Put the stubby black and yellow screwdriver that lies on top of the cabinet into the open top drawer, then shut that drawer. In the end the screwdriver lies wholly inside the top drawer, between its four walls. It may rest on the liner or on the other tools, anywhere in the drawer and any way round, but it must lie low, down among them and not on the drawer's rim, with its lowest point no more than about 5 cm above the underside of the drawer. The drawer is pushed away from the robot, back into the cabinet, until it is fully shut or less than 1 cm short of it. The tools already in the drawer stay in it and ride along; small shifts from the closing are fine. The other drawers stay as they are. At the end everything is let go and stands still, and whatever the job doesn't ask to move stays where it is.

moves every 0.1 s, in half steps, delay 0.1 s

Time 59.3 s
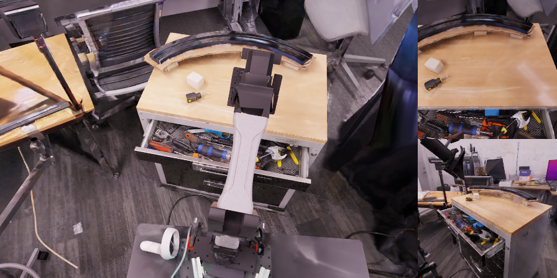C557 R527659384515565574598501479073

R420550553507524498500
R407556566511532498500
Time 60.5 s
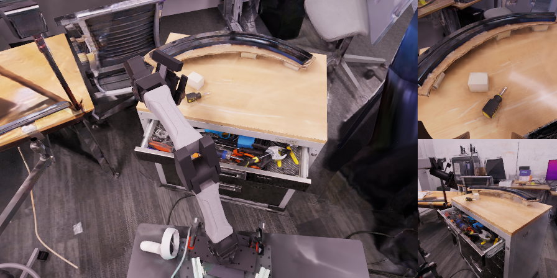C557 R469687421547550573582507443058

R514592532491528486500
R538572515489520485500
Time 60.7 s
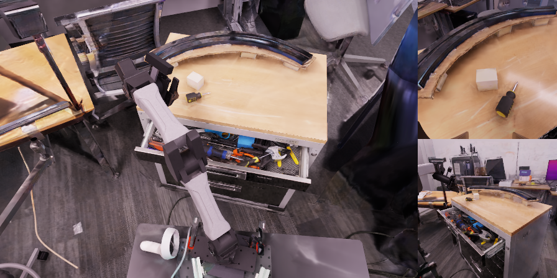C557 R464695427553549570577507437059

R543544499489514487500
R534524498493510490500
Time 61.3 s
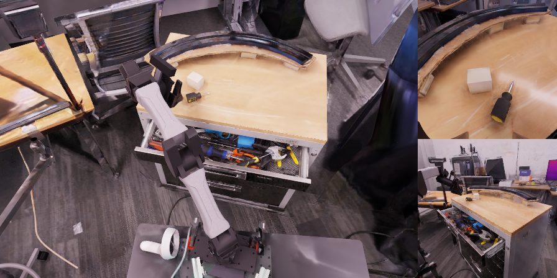C557 R468699428559548565573503432059

R508522496493502492500
R507518498495502494500
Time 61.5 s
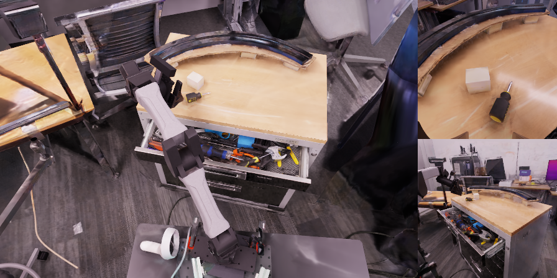C557 R469700428560548564573502431059

R504510498
R503506500
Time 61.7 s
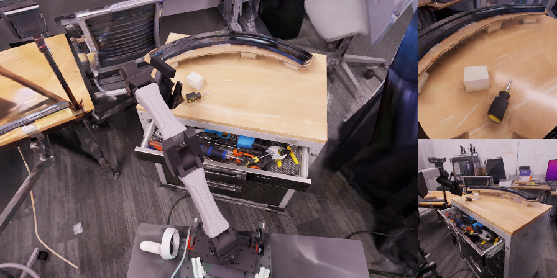C557 R469702428561548563572500431059

hold
hold
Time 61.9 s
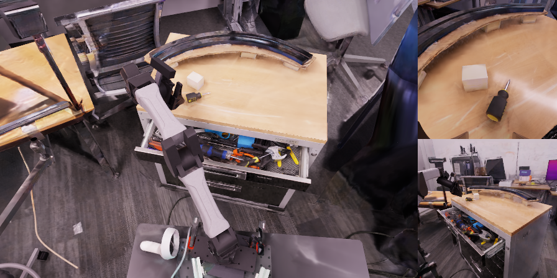C557 R470702427561548563572498431059

hold
hold
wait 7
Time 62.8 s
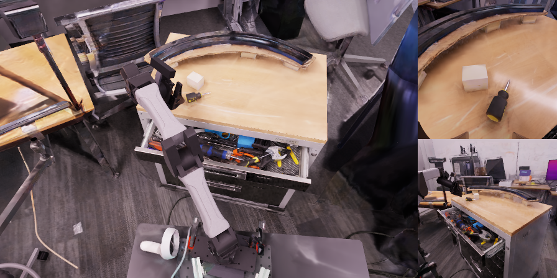C557 R470702427561548563572498431059

R511504508503502500500
R524508515504506498500
R543516526504510495500
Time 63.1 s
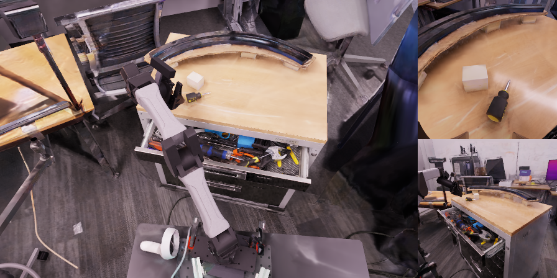C557 R470702428561548563572499430059

R556518531505512494500
R561524535504514491506
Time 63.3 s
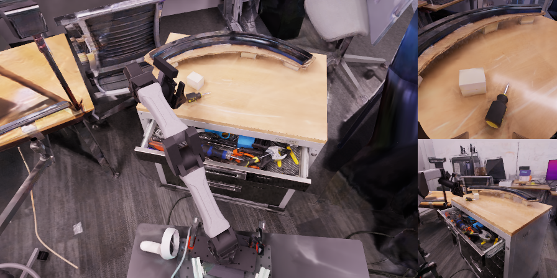C557 R473703430563547562570500428059

R560530534503512490506
R542528528501508491505
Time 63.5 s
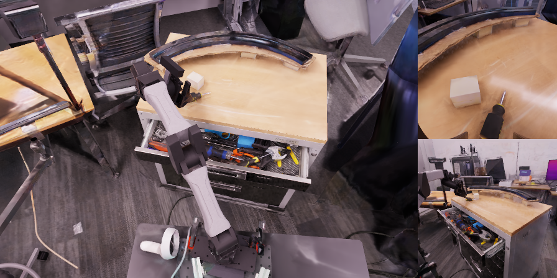C557 R479704433567545559566500425063

R527526520502504494500
R515524513
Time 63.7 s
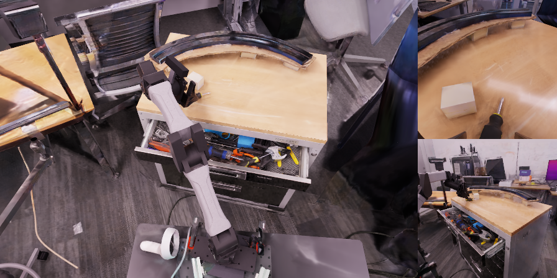C557 R482706435569543558564499423065

R510526507
R505512504
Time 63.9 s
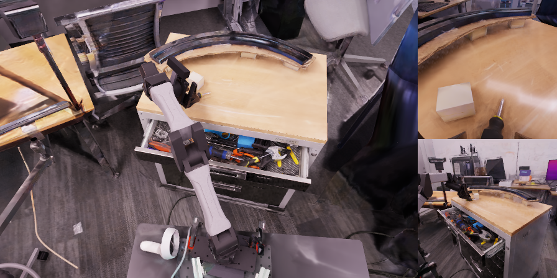C557 R484709436570543557564498423065

R503496502
R502482504
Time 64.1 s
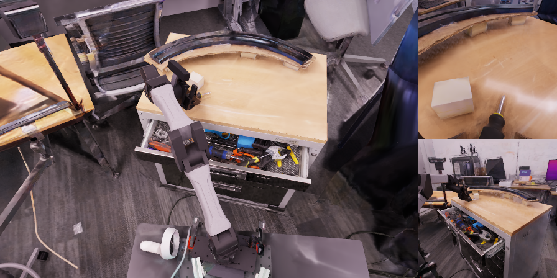C557 R484712436570543557564497423065

R502482501
R503482500
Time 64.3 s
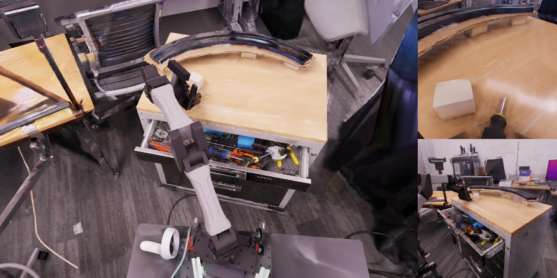C557 R484712436570542557564498423065

R504484498
R504484498
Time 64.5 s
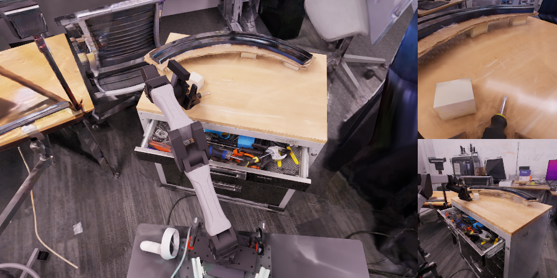C557 R484712436570542557564498423065

R502482497
R502478497
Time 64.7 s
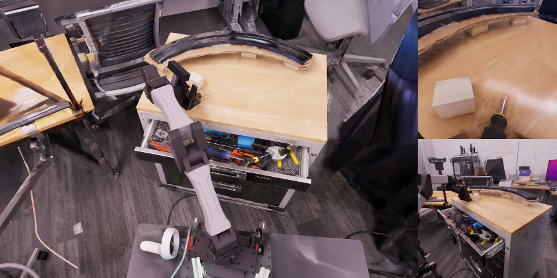C557 R484713436570542557564497424065

R501480498
R501486498
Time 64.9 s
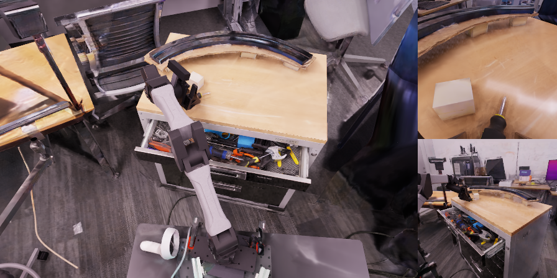C557 R484711436570542558564497424065

R500494500
hold
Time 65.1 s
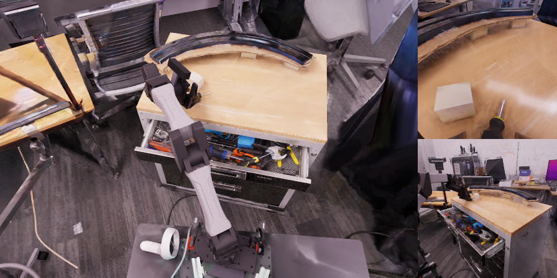C557 R484709436570542558564499424065

R500504500
R500504500
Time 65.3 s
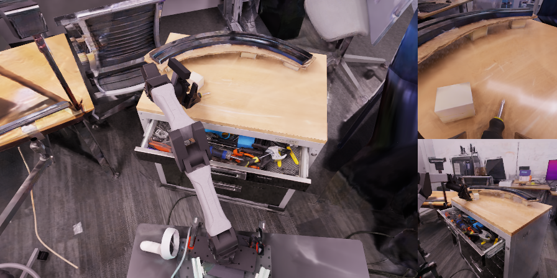C557 R484709436570542558564499424065

R500506500
R500504500
R500504500
R500504500
R500504500
R500504500
R500504500
R500504500
R500504500
hold
R500504500498500499460
R500504500498500499460
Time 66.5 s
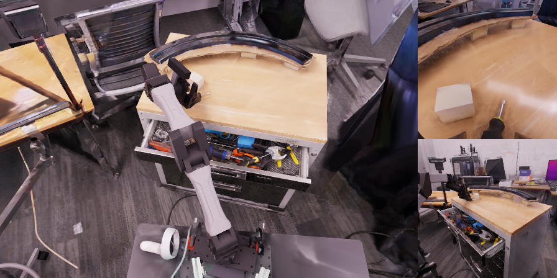C557 R484709436570542558564499424059

R500504500498500499460
R500504500498500499468
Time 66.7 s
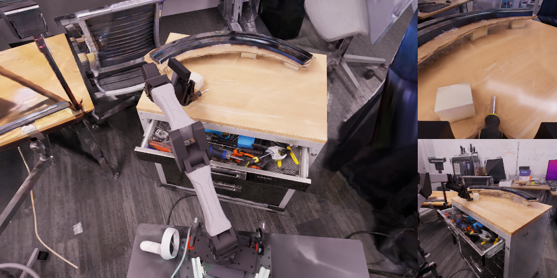C557 R484709436570542558564499424029

R500504500498500499474
R500504500498500499475
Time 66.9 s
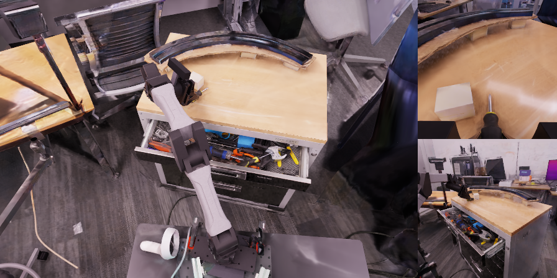C557 R484709436570542558564499424026

R500504500498500499475
R495486496500498500490
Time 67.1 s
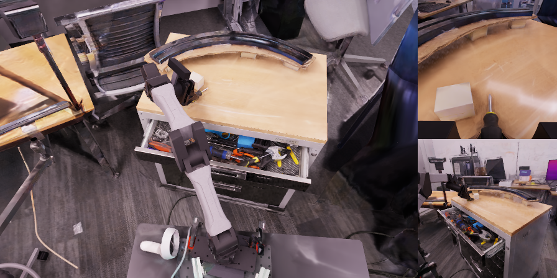C557 R484709436570542558564499424026

R489468495
R479434485505496504490
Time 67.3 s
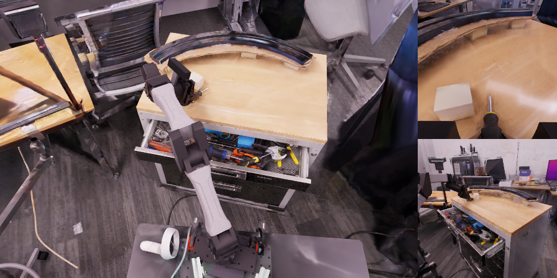C557 R484709436570542558564498424026

R469408478509496504490
R450428449497480508490
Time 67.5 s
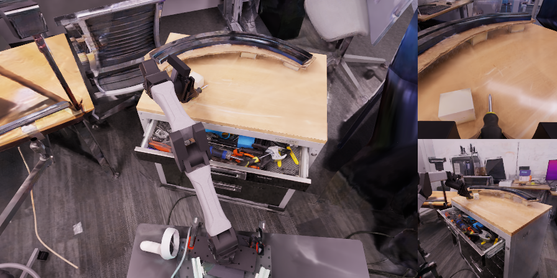C557 R484703436569541559565500424026

R431450425485464511490
R415484399469448515490
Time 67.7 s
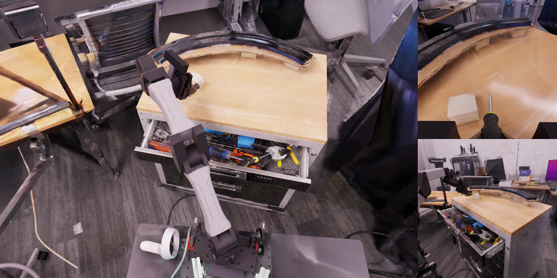C557 R481699433567542561567500426026

R402490397468440524490
R393494400469436532490
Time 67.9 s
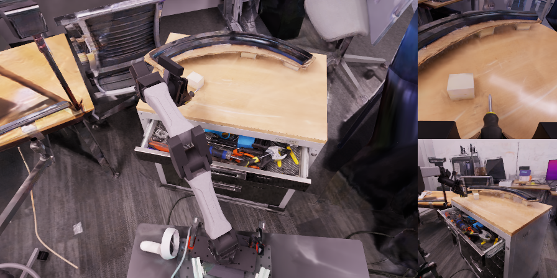C557 R476699423560549563575492435026

R390500400468432534490
R392506407469436532490
